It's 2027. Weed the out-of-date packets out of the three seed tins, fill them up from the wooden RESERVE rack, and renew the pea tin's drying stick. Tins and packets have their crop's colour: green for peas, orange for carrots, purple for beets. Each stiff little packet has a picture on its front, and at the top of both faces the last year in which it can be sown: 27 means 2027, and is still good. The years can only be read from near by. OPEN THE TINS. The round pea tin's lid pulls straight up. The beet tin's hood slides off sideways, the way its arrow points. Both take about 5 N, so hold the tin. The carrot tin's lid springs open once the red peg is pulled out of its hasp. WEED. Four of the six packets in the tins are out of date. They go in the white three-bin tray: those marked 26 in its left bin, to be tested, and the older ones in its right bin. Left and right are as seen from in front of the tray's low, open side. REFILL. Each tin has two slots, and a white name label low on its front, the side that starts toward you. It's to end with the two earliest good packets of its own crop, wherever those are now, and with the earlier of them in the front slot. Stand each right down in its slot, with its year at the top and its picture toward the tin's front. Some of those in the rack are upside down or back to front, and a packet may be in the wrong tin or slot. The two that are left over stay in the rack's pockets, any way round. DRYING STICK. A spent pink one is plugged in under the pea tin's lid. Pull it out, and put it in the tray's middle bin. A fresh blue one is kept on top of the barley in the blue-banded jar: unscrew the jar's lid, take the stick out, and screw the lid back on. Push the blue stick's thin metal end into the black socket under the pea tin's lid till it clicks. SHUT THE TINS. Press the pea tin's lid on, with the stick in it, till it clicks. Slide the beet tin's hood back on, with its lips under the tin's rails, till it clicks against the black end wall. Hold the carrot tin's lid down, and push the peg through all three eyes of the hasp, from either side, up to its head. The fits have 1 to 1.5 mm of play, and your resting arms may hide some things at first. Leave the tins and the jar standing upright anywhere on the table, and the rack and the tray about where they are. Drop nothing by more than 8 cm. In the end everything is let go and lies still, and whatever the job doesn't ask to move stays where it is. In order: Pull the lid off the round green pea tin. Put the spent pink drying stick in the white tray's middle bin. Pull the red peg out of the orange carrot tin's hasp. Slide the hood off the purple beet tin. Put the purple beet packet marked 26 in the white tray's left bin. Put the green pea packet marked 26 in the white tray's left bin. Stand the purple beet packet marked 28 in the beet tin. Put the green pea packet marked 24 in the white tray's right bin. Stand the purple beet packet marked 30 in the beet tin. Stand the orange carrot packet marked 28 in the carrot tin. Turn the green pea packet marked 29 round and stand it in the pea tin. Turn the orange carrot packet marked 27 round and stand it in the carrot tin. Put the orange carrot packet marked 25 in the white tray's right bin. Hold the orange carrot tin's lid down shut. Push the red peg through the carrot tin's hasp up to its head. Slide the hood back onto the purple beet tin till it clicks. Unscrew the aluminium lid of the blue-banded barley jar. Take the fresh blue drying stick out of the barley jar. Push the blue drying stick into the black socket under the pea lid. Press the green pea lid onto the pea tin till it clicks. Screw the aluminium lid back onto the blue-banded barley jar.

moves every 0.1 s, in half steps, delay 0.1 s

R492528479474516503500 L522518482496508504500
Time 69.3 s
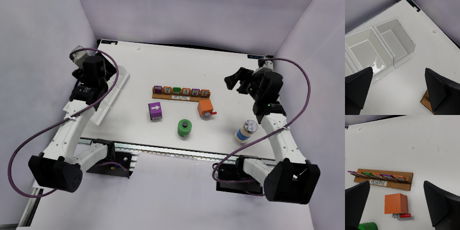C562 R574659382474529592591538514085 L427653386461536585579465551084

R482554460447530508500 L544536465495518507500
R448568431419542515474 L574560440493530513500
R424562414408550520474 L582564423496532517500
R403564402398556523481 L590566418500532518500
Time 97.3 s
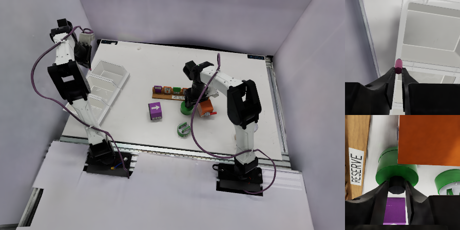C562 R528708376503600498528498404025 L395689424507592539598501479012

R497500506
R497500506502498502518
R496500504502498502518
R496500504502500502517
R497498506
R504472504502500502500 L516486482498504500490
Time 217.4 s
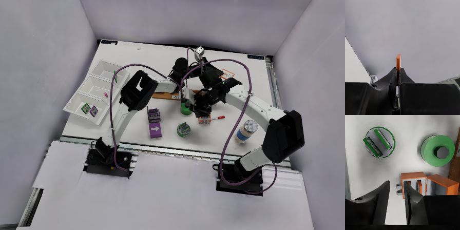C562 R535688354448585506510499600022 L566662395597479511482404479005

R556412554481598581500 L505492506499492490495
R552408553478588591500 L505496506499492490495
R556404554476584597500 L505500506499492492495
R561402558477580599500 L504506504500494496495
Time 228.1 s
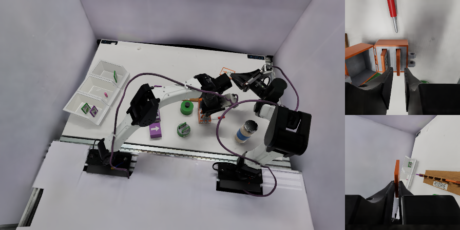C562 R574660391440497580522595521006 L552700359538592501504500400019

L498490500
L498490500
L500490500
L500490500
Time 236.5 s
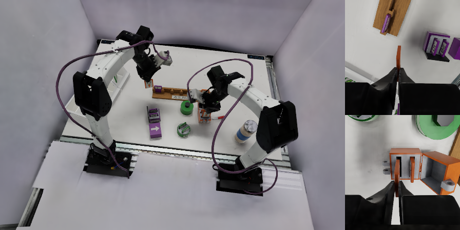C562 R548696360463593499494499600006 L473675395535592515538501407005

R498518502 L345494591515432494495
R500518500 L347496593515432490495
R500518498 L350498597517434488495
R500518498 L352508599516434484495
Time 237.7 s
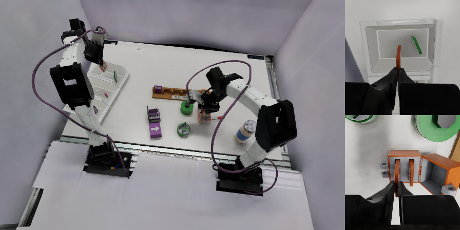C562 R548699360463593498494499600006 L413683426519584550593501463005

L499484526510498495495
L496484523508498497495
L496486523508498497495
L496488519506498497495
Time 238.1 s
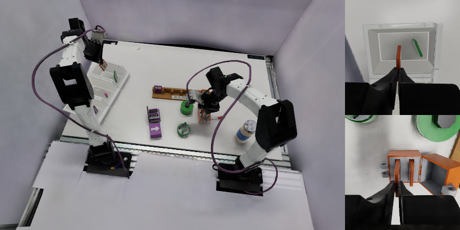C562 R548699360463593498494499600006 L413682428520583553593501463005

L497496510
L498502504
L498504500
hold
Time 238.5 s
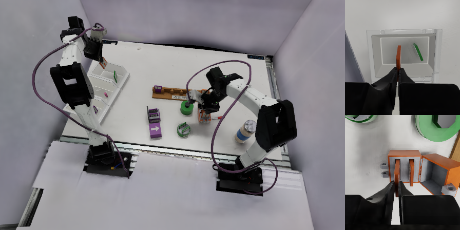C562 R548699360463593498494500600006 L413681429520582554593501464005

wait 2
R498514504502500502496 L497524506504500502495
R497530508502498504496 L494546515508500503495
R498544504500498502496 L497578508
R500548502 L500600498500500500495
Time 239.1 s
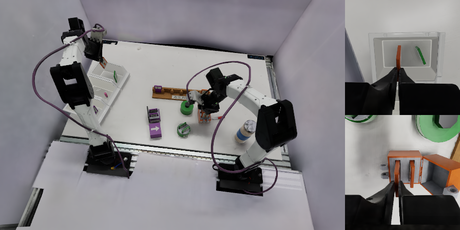C562 R548701360463593498494499600006 L413687430520581556593502464005

R500536502 L501590494498500500495
R500522504 L501576494498500500495
R500510504500500502514 L502554496
R500508504498500502513 L501538494
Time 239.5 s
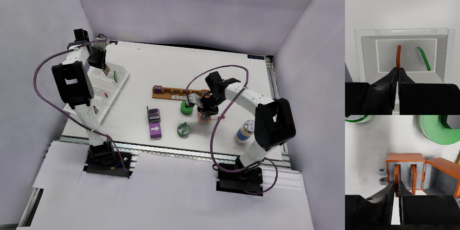C562 R548705360463593499494499600006 L413698430520581555593501464005

R500508502498500502511 L501524494498500500517
R500506502 L501516492498500500517
R503474492494498501500 L503518488496500500515
R508440479492498497500 L504520483
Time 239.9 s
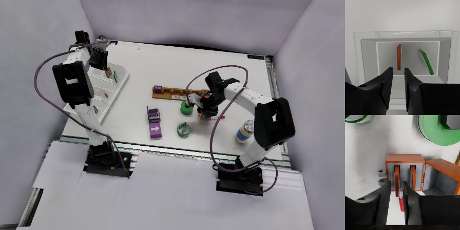C562 R547705360462593498494500600018 L413698431520580556593502464021

R497414470488482517500 L504480479494500499500
R484396467488468541500 L504434481494500499500
R487416453489462570483 L521414486498506498500
R494436442491462587483 L538402494504512498500
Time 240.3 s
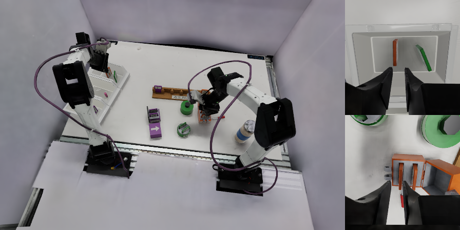C562 R547696358452587489486504599010 L413697429521583553593499464021

R498472440493472585490 L582424481505526493500
R498498442496482579500 L623438465505536489500
R493516452499492568500 L664442458507548487500
R492524465502500560500 L685450448508554485500
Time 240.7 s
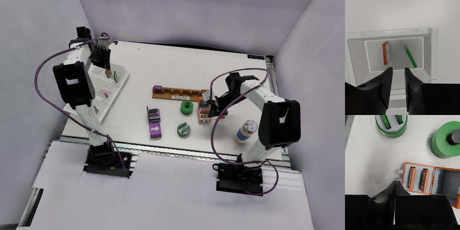C562 R550697351425564482478501597000 L425692427529581551589496455021

R494540481503506548500 L685460444508554485478
R495556492504510538500 L679470442510554485478
R484548504503508526500 L673470447514552484487
R473534513502504516500 L674468453516552482500
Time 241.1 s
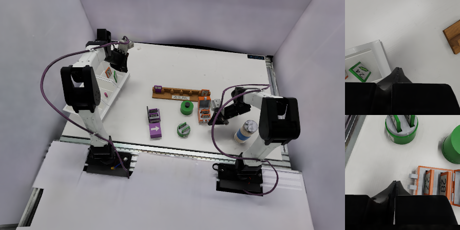C562 R550707346414549484482502598000 L452691418547578540575488434000

R474510517503502512500 L674466457522550482500
R481498514501502508500 L675466461524548479500
R486492503499502506500 L672470457526548477500
R492492499494502505500 L675468459525546475500
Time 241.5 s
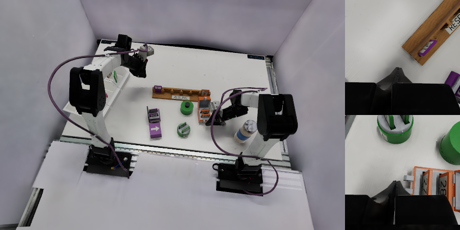C562 R548710349413548486483498598000 L478692410562572531555487418000

R492492497494500505500 L673470459525544473500
R492492497494500505500 L675472459525544471500
R492492497496500504500 L675480459525542471500
R494492499 L675490459525542471500
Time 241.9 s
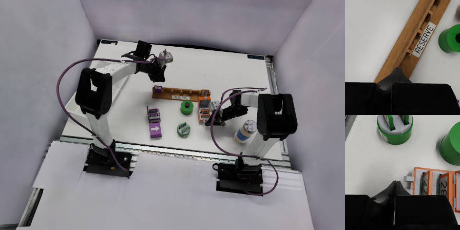C562 R548709349413546485483499598000 L504690403576561522534492406000

R498492500 L665512460521538474500
R500494500 L655526459518536476500
R500496500 L625526466516530478500
L606520474514524480500
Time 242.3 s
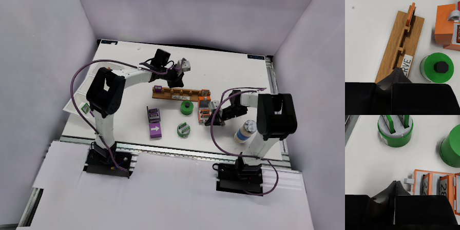C562 R547709349412545485483499599000 L527695397585552511515496401000

L583520483514518482500
L569528488512514485500
L555542488509510489500
L546558483503506494500
